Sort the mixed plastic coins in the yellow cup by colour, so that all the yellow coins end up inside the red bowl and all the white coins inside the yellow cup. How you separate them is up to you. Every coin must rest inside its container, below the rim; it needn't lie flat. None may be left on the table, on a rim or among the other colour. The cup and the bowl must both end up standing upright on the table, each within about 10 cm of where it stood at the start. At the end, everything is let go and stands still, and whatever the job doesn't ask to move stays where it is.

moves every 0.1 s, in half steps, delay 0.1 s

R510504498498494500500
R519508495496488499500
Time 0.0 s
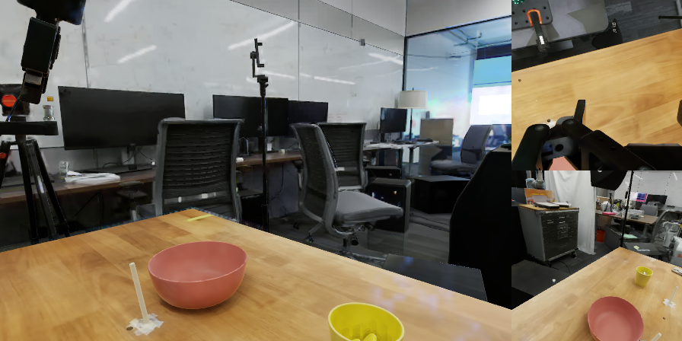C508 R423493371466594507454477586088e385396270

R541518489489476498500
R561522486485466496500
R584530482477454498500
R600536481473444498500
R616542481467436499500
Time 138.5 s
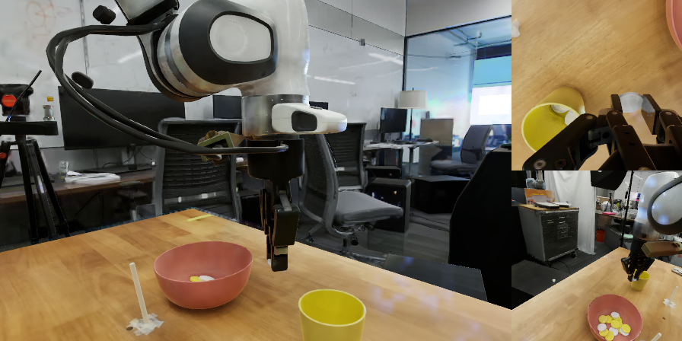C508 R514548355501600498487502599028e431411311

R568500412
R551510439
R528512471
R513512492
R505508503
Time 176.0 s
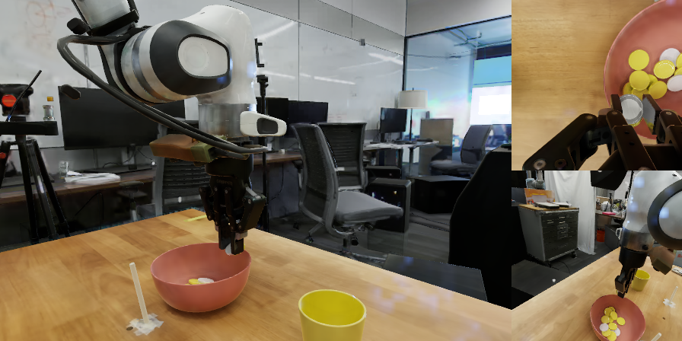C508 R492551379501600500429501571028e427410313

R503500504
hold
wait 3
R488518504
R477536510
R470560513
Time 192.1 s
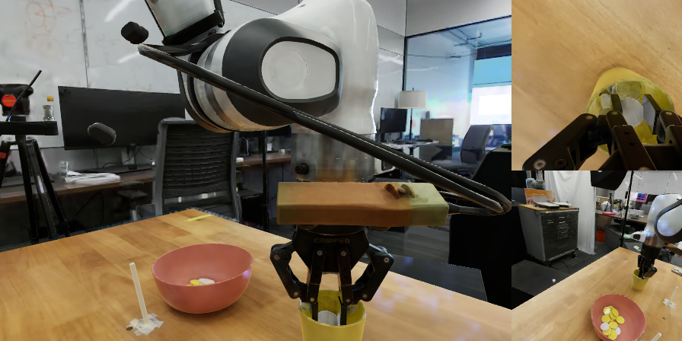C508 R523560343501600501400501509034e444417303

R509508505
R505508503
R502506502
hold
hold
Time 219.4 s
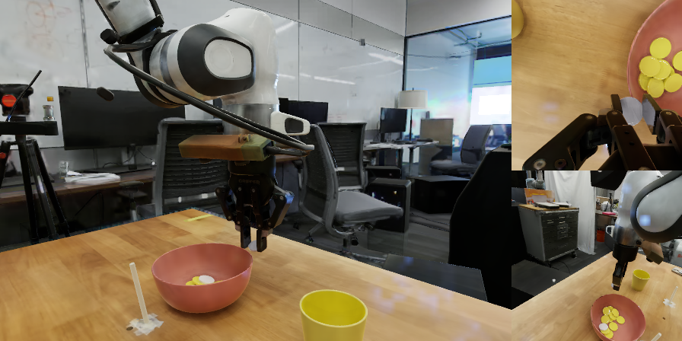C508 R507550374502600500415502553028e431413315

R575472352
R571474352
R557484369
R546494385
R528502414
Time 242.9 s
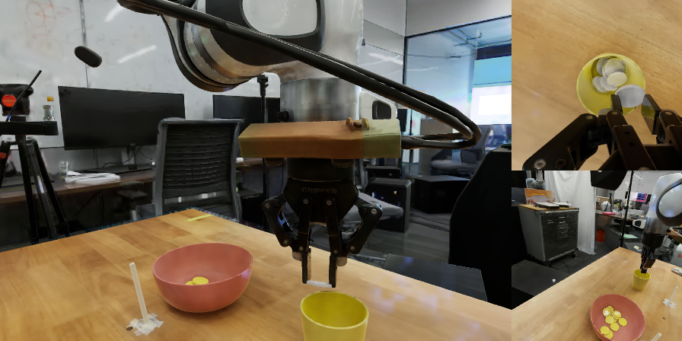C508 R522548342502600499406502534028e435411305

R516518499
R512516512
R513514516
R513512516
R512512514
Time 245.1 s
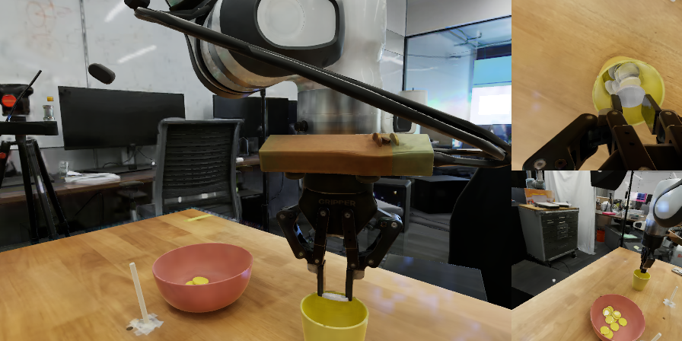C508 R525550343501600501406501533028e437413306

R495500497
R496500499
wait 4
R500528500
R502554500
R502572500
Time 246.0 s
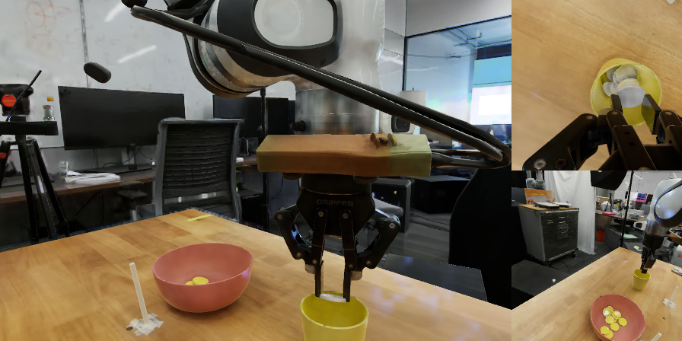C508 R523552342501600500406501533028e438414307

R507584503
R509568507
R512546508
R514526510502500500514
R516512510504500499506
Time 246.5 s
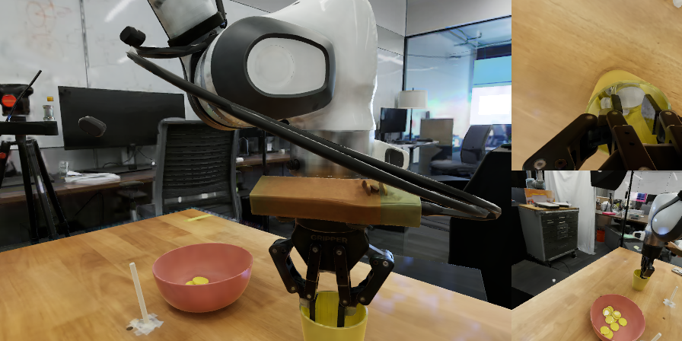C508 R522560341501600499406501533028e441416309

R514508510504500499506
R511508506
R507508503
R502506502
hold
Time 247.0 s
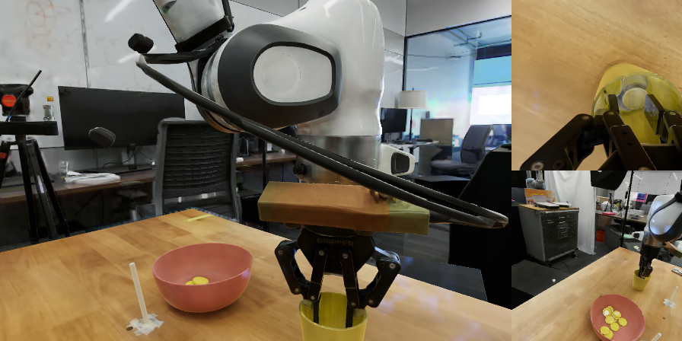C508 R524561343501600501406501533033e442418309

hold
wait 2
R491482495
R482468491
R482436491
R480404489
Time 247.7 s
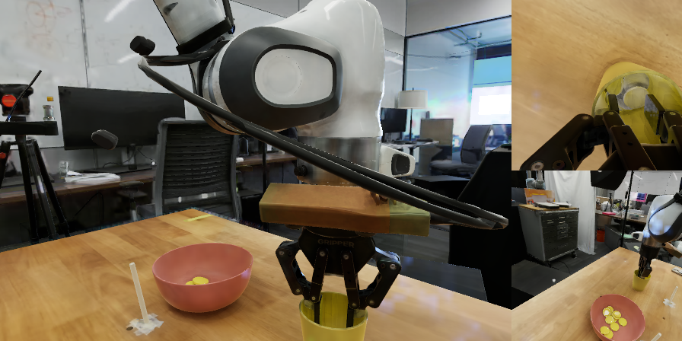C508 R525560343502600502406501533033e441416308

R473374486498500502518
R466352479496500503518
R457358471494500503540
R446372466492500503531
R444404467493502505534
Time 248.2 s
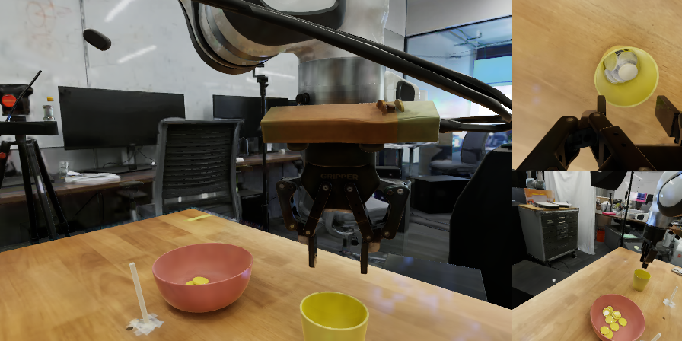C508 R524536344503600504405501532068e432408301

R448432468493502505525
R457460473492504503515
R465480473490504504506
R472492476490504504500
R474496478490502504500
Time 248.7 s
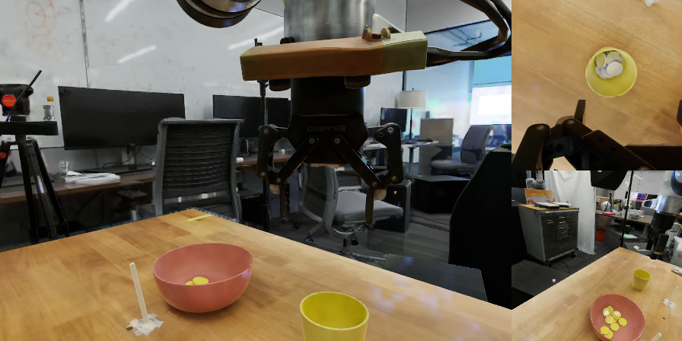C508 R521530342502600504405501532088e427404297

R476494478492502503500
R478494479492502503500
R481492483494502501500
R486490490
R491492495
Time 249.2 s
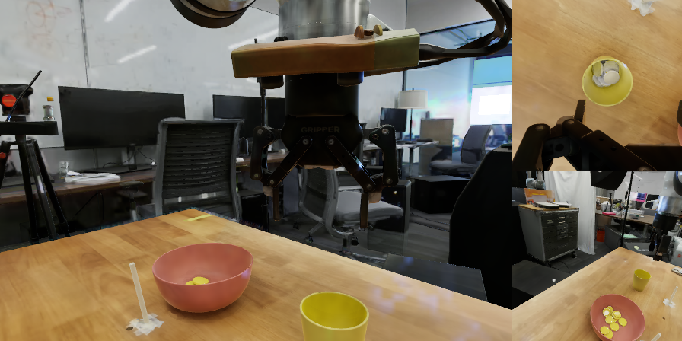C508 R519530340501600501405501532088e425403297

R496496499
hold
R502502500
R504504499
R504504501
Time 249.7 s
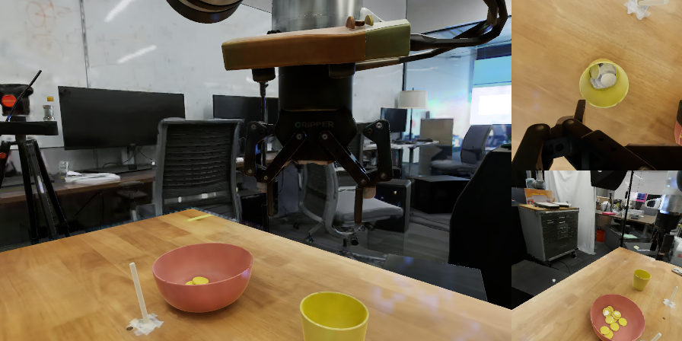C508 R518529340501600501405501533088e424402296

R504502501
R504502501
R504502501
R504502501
R504502501
R504502501
R504502501
R504502501
R504502501
R504502501
R504502501
R504502501
R504502501
R504500501
R504500501
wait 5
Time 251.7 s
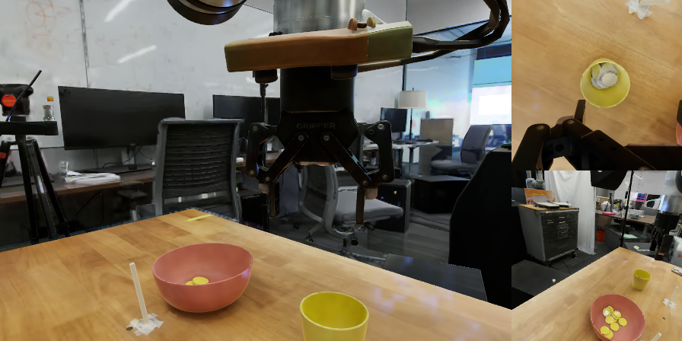C508 R518529340501600501405501533088e425403296

hold
hold
hold
hold
hold
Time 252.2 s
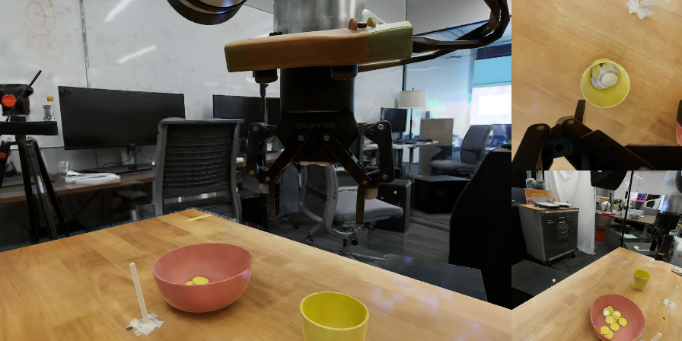C508 R518529340501600501405501533088e425403296

done
